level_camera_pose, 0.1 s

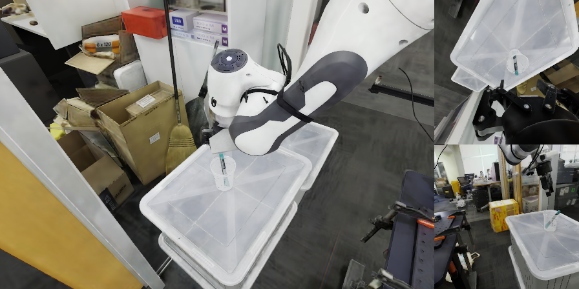R -2 505 519, -4 95 31, -99 1 -17, 89. Camera 729, -4 70 72, 100 5 0
R500626380496595531401501483089

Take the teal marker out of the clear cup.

R497630383496594533401501485089
